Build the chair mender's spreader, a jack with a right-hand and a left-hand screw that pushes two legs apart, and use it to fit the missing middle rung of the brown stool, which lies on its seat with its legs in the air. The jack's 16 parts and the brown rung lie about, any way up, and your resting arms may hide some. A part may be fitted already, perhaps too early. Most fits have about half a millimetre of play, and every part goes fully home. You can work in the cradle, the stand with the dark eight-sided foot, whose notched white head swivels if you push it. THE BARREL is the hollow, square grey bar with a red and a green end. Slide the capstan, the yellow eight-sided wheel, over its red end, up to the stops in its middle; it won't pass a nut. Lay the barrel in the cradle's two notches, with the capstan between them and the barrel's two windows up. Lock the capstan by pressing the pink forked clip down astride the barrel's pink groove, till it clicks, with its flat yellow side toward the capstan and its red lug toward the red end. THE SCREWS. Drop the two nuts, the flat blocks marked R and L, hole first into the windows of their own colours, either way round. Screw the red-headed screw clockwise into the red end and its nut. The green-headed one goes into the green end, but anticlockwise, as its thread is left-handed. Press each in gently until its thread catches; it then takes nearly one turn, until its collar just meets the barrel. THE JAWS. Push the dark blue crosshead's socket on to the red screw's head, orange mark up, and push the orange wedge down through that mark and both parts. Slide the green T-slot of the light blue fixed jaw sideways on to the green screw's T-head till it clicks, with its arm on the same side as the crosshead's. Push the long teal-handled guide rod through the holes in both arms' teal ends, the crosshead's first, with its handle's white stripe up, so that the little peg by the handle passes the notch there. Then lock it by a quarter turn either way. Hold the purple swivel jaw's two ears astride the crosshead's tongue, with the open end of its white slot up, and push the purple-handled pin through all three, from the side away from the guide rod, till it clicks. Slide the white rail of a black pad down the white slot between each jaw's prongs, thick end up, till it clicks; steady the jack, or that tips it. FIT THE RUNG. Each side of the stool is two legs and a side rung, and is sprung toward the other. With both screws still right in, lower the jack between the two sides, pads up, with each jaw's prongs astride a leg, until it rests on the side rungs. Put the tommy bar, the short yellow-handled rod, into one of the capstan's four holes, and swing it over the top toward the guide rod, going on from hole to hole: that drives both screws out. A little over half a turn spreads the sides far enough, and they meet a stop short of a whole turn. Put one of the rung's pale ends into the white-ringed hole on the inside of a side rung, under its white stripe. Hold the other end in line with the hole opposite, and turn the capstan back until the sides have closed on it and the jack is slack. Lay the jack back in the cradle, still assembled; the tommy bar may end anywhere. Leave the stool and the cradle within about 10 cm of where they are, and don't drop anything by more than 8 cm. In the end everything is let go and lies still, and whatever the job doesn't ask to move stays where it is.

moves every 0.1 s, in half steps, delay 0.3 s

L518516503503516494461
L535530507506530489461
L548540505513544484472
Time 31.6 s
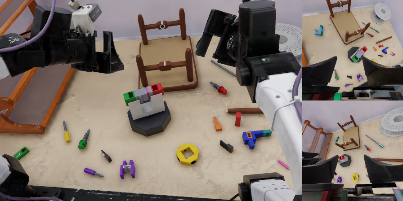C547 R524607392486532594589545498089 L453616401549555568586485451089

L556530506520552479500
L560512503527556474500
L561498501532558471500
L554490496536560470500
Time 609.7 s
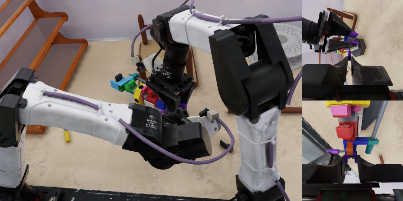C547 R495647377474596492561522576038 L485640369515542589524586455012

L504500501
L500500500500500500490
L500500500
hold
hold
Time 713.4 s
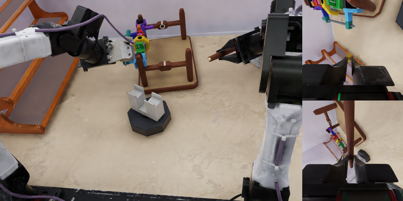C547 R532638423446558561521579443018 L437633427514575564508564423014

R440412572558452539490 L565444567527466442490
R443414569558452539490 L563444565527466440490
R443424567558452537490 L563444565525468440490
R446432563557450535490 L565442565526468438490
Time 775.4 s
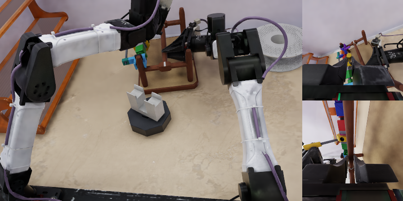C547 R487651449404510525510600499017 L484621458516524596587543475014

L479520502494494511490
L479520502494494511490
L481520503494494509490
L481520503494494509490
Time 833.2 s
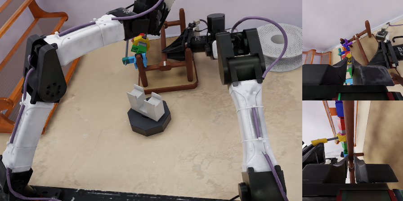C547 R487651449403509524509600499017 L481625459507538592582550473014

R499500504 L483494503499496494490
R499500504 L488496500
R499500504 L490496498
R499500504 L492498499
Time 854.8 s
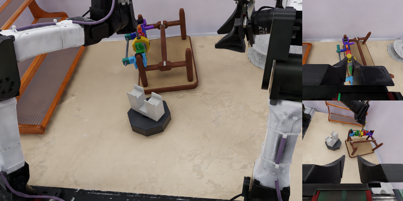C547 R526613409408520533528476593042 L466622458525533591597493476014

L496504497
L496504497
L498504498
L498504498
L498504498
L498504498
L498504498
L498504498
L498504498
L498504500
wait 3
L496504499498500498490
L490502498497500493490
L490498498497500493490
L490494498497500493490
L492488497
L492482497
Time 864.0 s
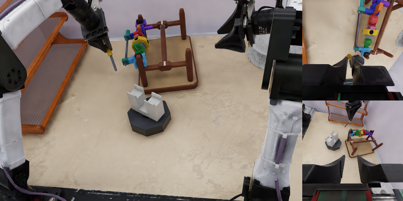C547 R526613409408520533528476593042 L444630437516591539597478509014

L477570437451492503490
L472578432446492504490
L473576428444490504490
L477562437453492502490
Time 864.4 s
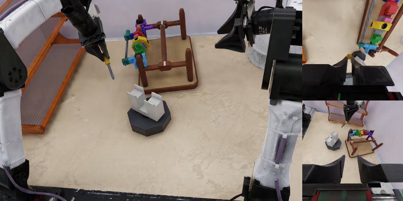C547 R526613409408520533528476593042 L441636431516596524597479516014

L472566432449490503490
L470570429445490502490
L477558437451492503490
L472564432447490502490
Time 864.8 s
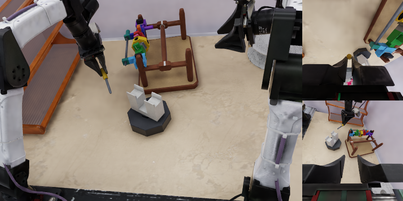C547 R526613409408520533528476593042 L437646425515599506596484523014

L471564427442490504490
L474550432449492503490
L473548434449492503490
L475542434451494503490
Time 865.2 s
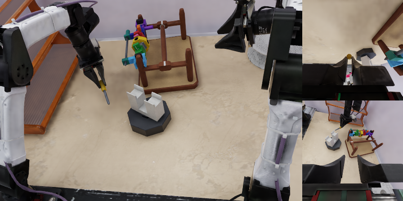C547 R526613409408520533528476593042 L434655419515598489595489529014

L477536435451496501490
L479528439457496502490
L483524448465498502490
L490518455471500501490
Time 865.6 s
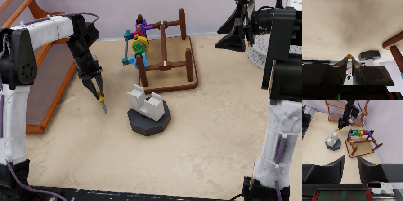C547 R526613409408520533528476593042 L430664414515595474594495534014

L495514462478500500490
L496516467480500500490
L496516469482500501490
L496518475484500501490
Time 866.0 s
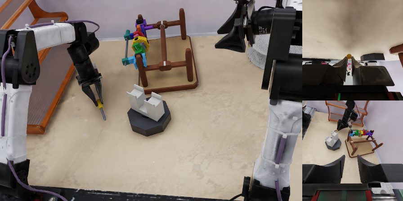C547 R526613409408520533528476593042 L428668411515593465593498536014

L496520475484500501490
L496520475484500501490
L497514473484500501490
L496506475484500501490
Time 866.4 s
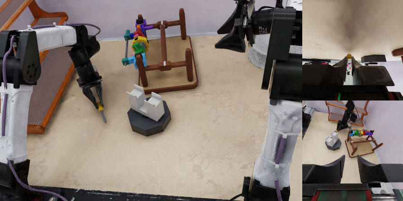C547 R526613409408520533528476593042 L428671411515592464593499536014

L496502475486500501490
L496500475484500501490
L496500475484500501490
L496500475486500501490
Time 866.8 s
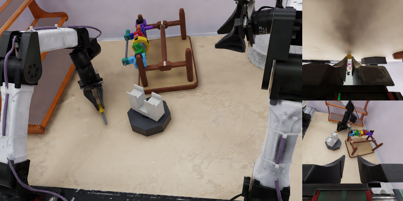C547 R526613409408520533528476593042 L428673411515592464593499536014

L496496479488500500490
L497490485492500501490
L496492489
L497494493
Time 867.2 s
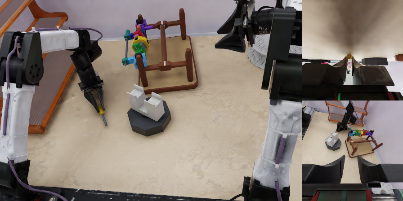C547 R526613409408520533528476593042 L428674409515591460593500536014

hold
hold
hold
hold
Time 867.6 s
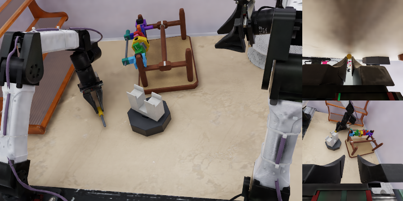C547 R526613409408520533528476593042 L428673407515589457593502535014

L500504502
L500506502
L500506502502500500521
L502506502502500500521
L501506504502500498518
L501506504
L501506504
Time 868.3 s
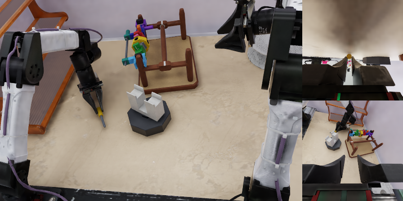C547 R526613409408520533528476593042 L428673407514589457593502536024

L501506504
L503504507
L503504507
L501502504
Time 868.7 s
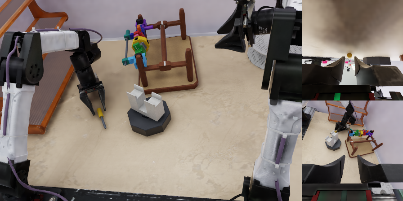C547 R526613409408520533528476593042 L427673407515589456593502536034

hold
hold
hold
hold
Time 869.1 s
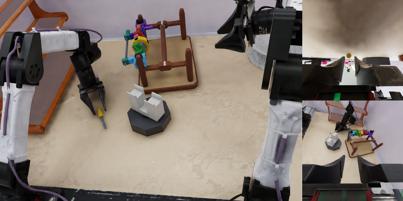C547 R526613409408520533528476593042 L428674407515589457593501536034

L500490500
L500480500
L500460500
L500440500
L508414501516502503500
L516396503534504502500
L527378509548504503500
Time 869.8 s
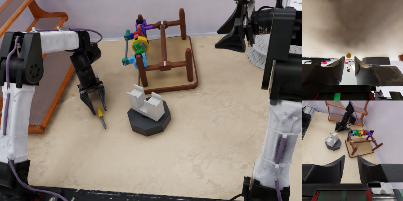C547 R526613409408520533528476593042 L428673407515589457593502536034

L532370514558504505500
L543380530562502505537
L544396539559500509537
L547404551559498509527
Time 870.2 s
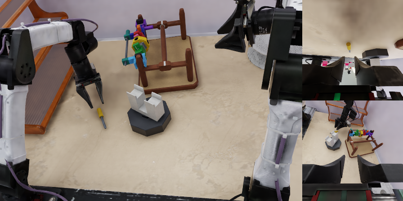C547 R526613409408520533528476593042 L429661407515593467594497534034

L553400567564498508500
L559392578568496504500
L560384582571496503500
L561386588571496503500
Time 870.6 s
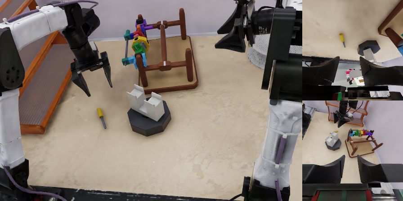C547 R526613409408520533528476593042 L436648410512599489596491528071

L560392592571496501500
L560408596569494502500
L557430598566494504500
L542456581550492503500
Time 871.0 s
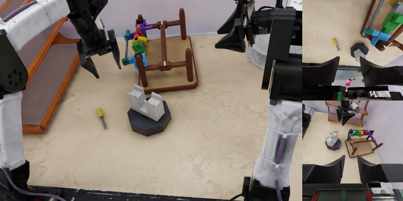C547 R526613409408520533528476593042 L445636419511598515596486522071

L543468587553494502500
L545466596557494500500
L551466609567496500500
L557476612569498500500
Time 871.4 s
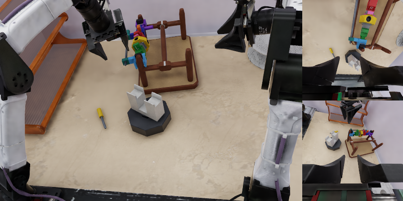C547 R526613409408520533528476593042 L453628428510592538597482517071

L549494609567500502500
L542490603567498500500
L535476596564498497500
L529460585558496494500
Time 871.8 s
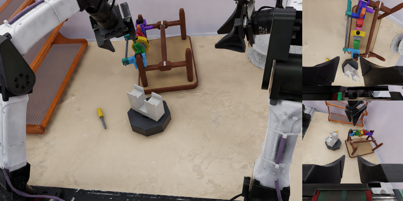C547 R526613409408520533528476593042 L458629438509582556597481512071

L527444574555496490500
L521444563549496489500
L515450552542496491500
L514442545540496491500
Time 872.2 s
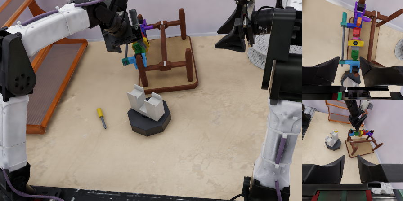C547 R526613409408520533528476593042 L461637448508572569598483506071

L512434545541494489500
L511436541538494491500
L509436538536494490500
L508432534532494490500
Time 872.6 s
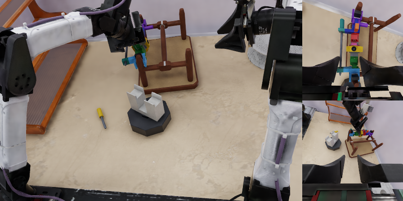C547 R526613409408520533528476593042 L462640452509566575598483503071

L509430530530494489500
L508430524526494491500
L506432521524494490500
L505434519522494492500
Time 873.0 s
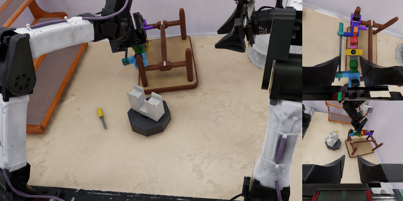C547 R526613409408520533528476593042 L463641455510561579598482502071

L503436517522494492500
L503438515520494491500
L503442515518494491500
L502454511514496492500
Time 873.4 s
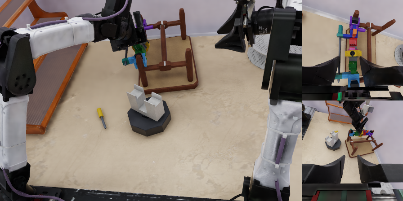C547 R526613409408520533528476593042 L463640456510559580598482501071

L504478503505498495500
L506500499
L505512497
L505514495
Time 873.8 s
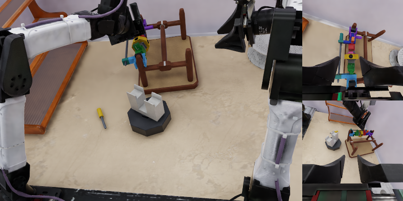C547 R526613409408520533528476593042 L463632458509551586598478503071

L505514497
L505514497
L505514497
L504512499
L504510499
L506508501
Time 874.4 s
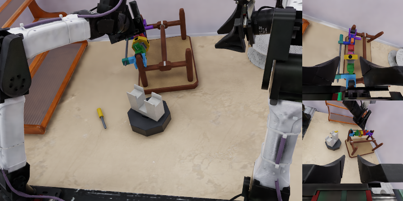C547 R526613409408520533528476593042 L463631458509550586598478503071

L504510501
L504512501
L502512500
L502510500
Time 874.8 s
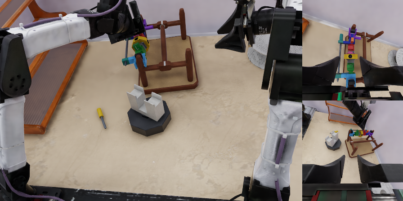C547 R526613409408520533528476593042 L463631458509551586597478503071

L500506500
hold
hold
hold
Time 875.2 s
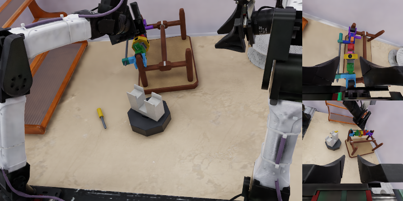C547 R526613409408520533528476593042 L463632458509552585598478503071

L508512501501502496500
L518524501499502494500
L522536504499502494500
L520546504
L513542504
L508536503
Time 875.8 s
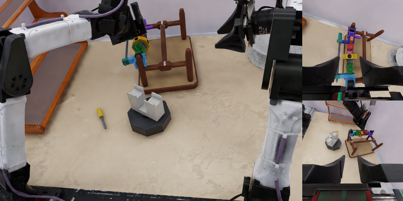C547 R526613409408520533528476593042 L464633458511552585597477502071

L505532505
L506532503
L504536503
L504538501
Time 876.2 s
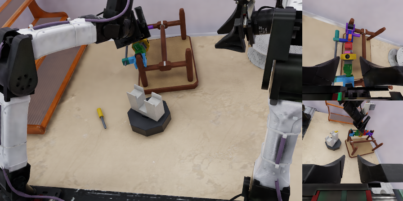C547 R526613409408520533528476593042 L466637458512552585597476502071

L502538500
L502534500
L500528500
L500528498
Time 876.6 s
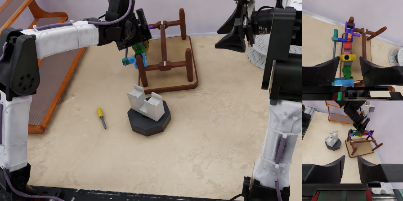C547 R526613409408520533528476593042 L467640459512552585597475502071

L500526498
L500526498
L498526498
L500524498
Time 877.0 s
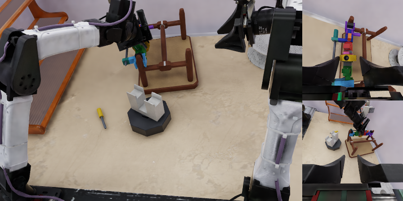C547 R526613409408520533528476593042 L468640459512551585597475502071

L500518498
L500504500
L500490502
L498490502
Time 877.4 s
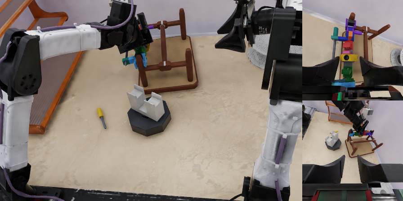C547 R526613409408520533528476593042 L467644459511552585597476502071

L496490501
L496490501
L496490501
L496490501
L498492500
L498492500
L498492500
L498492500
L500492498
L500492498
L498492500
L498492500
L498492500
L500492498
L500492498
L495494503503500492493
L489496506503500486493
L488498510504500480495
L493494515505500483481
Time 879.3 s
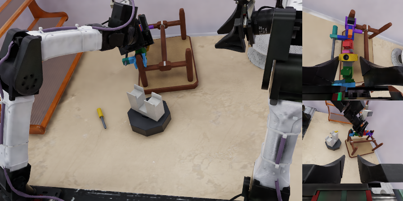C547 R526613409408520533528476593042 L468645459512552584597476502070

L493494517504500489482
L496496513503498492484
L496496513503498494484
L496496513503498494484
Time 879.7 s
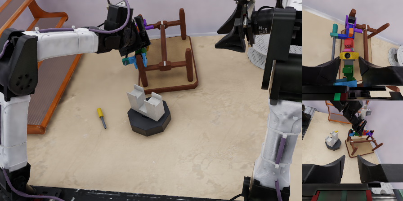C547 R526613409408520533528476593042 L467645458516551584595470500063

L494496513
L496496513
L496496513
L496496513
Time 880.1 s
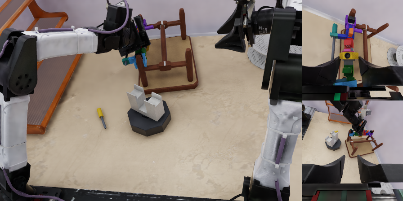C547 R526613409408520533528476593042 L467645458517551584595469500062

L496496513
L496496513
L496496513
L496496513
L499498508503498505490
L502498502502500509490
L506500499500500512490
L504500499500500522490
L504500499500500533490
L506500501500500543490
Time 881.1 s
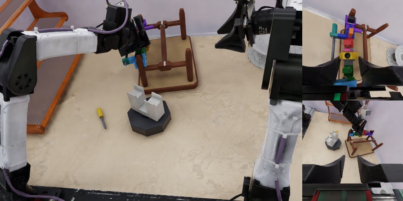C547 R526613409408520533528476593042 L467645458518551584595468500062

L504504503502498547490
L504506503502498547490
L500506502502498547490
L500504500502498543490
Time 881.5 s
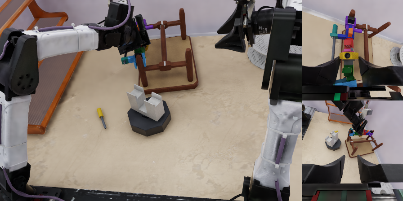C547 R526613409408520533528476593042 L467644458514553584597476499062

L500506500501498539490
L498504500500498531490
L498504500502498523490
L500504500501498518490
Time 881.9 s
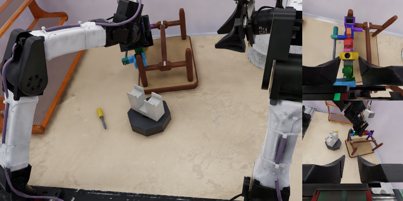C547 R526613409408520533528476593042 L467644458505555584600492499062

L500504500501498516490
L500504500501498514490
L500504500502498513490
L500504500502498509490
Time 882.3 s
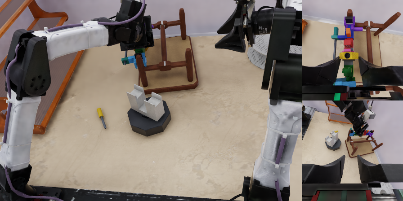C547 R526613409408520533528476593042 L467644458503555584600498499062

hold
hold
hold
hold
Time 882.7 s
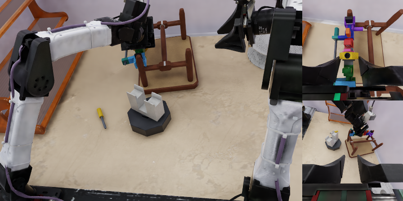C547 R526613409408520533528476593042 L467644458499554584600504499062

hold
L500502500498500498514
L500502500498500498512
L502502500498500498510
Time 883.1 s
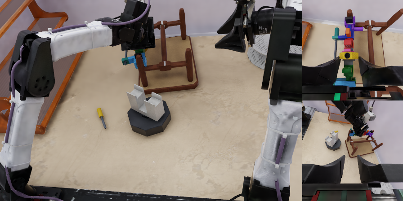C547 R526613409408520533528476593042 L467644458498554584600505500062

L505506497
L503510494
L503510496
L500510502497502493500
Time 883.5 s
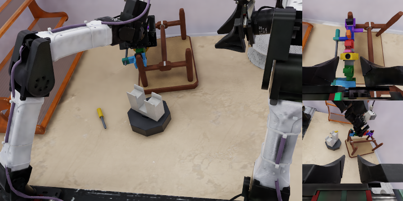C547 R526613409408520533528476593042 L467643459498553585600504500074

L497510506496502487500
L499508508497502483500
L498508512498502479500
L496506511498502477500
L497506506497502481500
L500500500499504486500
